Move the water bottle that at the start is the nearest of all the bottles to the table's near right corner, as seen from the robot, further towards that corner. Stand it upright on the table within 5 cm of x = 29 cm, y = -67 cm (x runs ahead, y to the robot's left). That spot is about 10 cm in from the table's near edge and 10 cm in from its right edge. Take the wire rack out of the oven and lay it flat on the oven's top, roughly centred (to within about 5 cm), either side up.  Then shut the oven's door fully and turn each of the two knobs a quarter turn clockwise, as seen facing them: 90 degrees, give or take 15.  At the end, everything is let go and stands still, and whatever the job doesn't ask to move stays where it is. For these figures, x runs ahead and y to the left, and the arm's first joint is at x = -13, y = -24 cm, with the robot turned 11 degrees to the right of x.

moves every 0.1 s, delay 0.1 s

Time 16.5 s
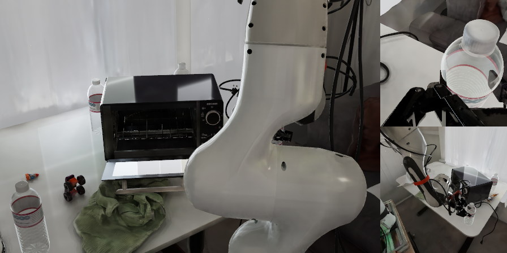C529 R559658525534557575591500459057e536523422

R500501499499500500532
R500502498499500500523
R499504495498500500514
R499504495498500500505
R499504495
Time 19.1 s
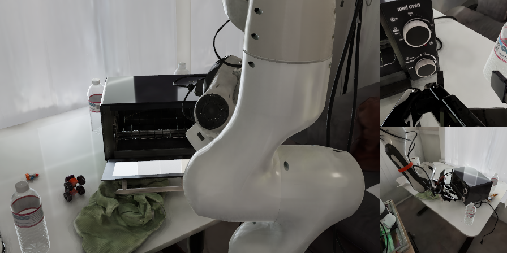C529 R525647510519559579597501476062e528513404

R465503515502494499500
R464504516502494499500
R462504517502494499500
R457505518503493499500
R464504516503494499500
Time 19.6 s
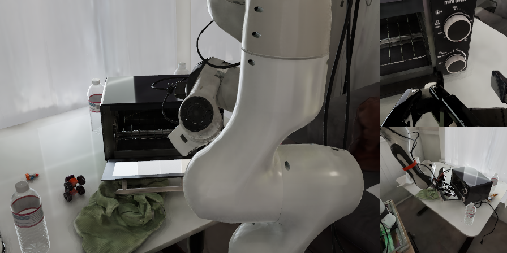C529 R511649513512558580599500485062e525515407

R463505516503494499500
R461505517502494499500
R455505518502493499500
R464504516502494500500
R462505516502494500500
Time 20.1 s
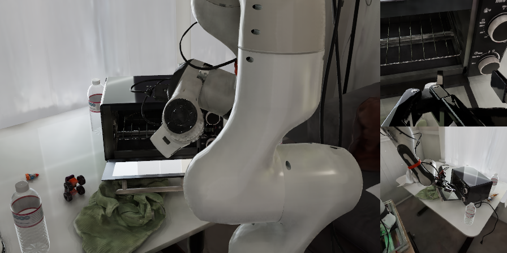C529 R496650516504558581600500495062e522517412

R462505516502494499500
R461504517502493499500
R462504516502494500500
R474504514502496500500
R478504512502497500500
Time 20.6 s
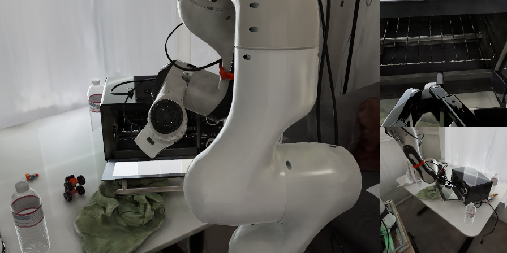C529 R483652518497558582600500503062e519519416

R481503511502498500500
R481502511502497500500
R482501511502498500500
R484501510502498500500
R485501510
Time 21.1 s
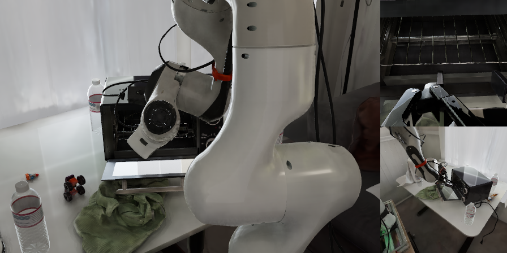C529 R478653520495558582600500506062e518521418

R486501509502498500500
R486501509
R487501508
R490500508
R493500507
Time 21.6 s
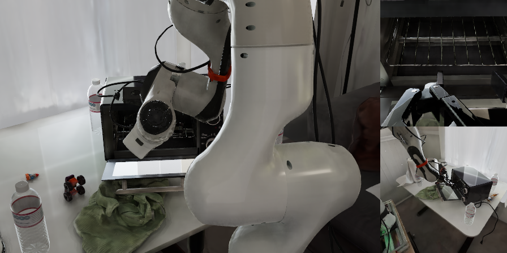C529 R475653520493557582600500508062e517522419

R495499507
R496499507
R496499506
R496499506
R498500504
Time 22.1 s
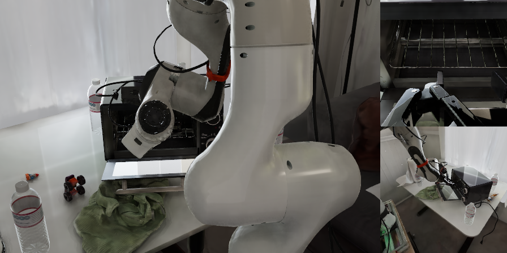C529 R474653522493557582600500509062e517522420

R499501502
hold
hold
hold
hold
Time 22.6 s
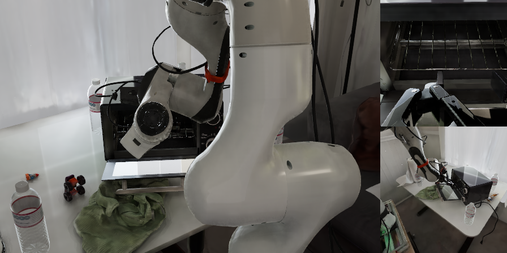C529 R473654522493556582600500508062e516523422

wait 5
R499504512
R498510524
R497518535
R498525540
R500526533
R500526529
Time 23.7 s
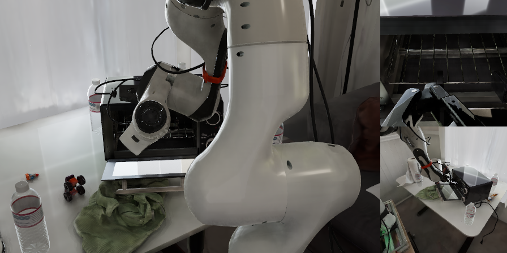C529 R472656531494555583600500507062e516527427

R500524525
R500520522
R501516516
R501514514
R502513512
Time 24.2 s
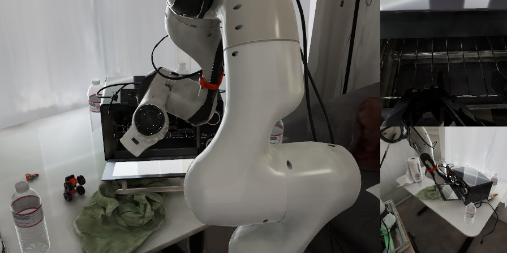C529 R471662538495555583600500506062e515533433

R502512511
R502512511
R502512510
R502512510
R502511509
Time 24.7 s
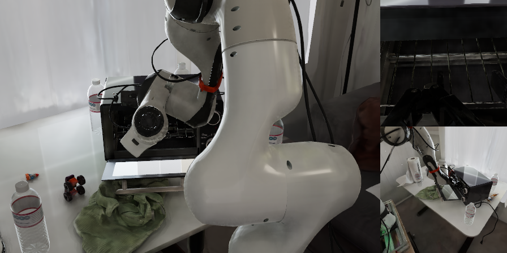C529 R471664541495555583600500506062e514536436

R502509507
R502507505
R502506503
R502505502498497500500
R502505501
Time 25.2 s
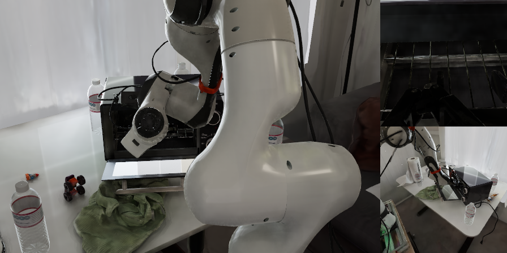C529 R471666542494555583600499507062e514538437

R502503500
hold
hold
hold
hold
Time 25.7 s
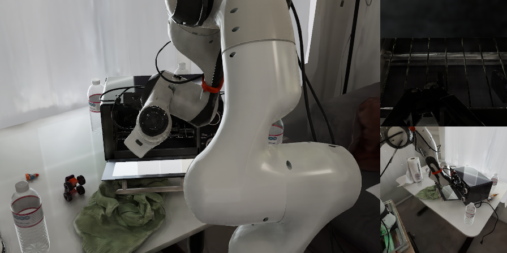C529 R472667543493557582600499509062e515538438

hold
R499499500501501501460
R499499500501501501460
R499499500501501500460
R499500499501500500460
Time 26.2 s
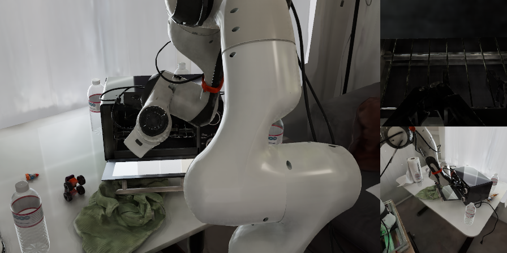C529 R472667543493557582600500508051e515538438

R499500499501500500460
R499500500501500500460
hold
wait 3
R502499485
R503499470
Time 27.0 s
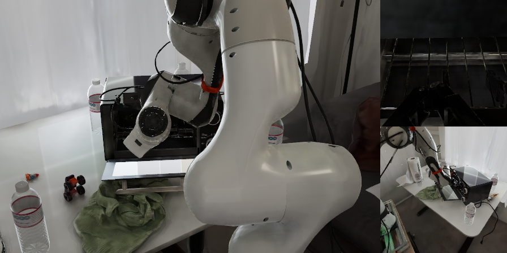C529 R471667543493556583600500508051e515538437

R503499467
R505498455498500500490
R506498447497500499490
R506497447497500499490
R506496444497500499490
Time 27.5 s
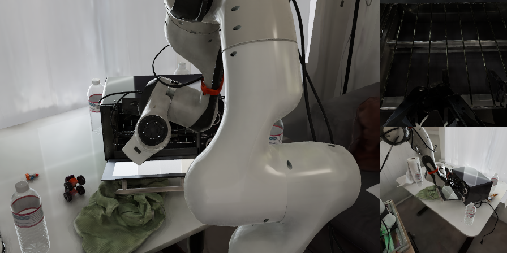C529 R472667532493556583600500508051e514534434

R506494442497500499490
R506493446497500499490
R507492444497500499490
R507490444497500499490
R507488449
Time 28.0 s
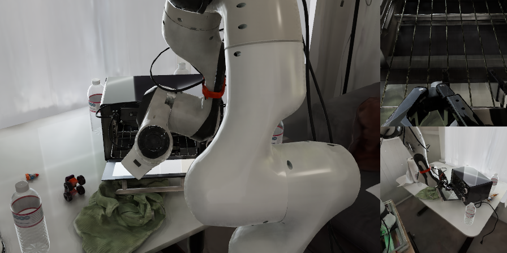C529 R474668515492558581600501509051e514528427

R507487448
R507486447499501499490
R507485452
R507483451499502499490
R508482450
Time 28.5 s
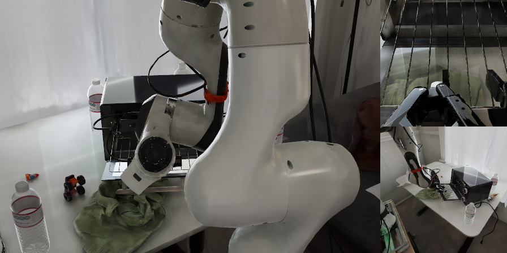C529 R475668498492561579600501510051e514522418

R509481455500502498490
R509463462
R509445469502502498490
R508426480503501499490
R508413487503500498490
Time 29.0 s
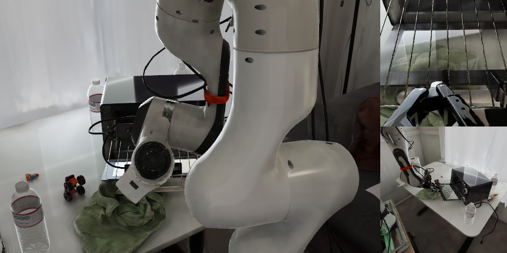C529 R475660486492562578600502508051e516516405

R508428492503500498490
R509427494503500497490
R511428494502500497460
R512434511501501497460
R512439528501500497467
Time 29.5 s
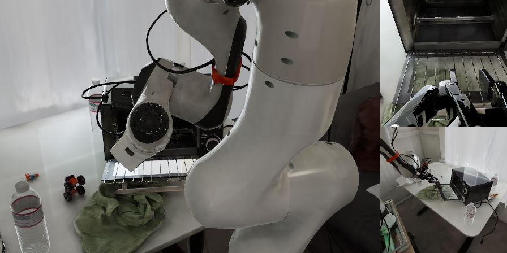C529 R474634486492558581600502508027e522509384

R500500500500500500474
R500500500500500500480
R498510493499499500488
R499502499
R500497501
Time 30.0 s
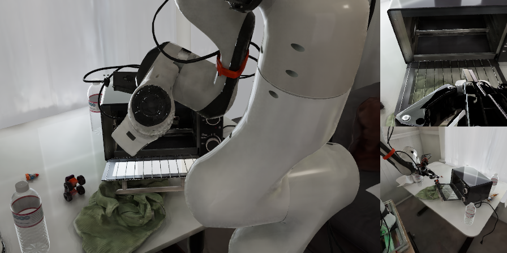C529 R475630488492557582600503508000e524509378

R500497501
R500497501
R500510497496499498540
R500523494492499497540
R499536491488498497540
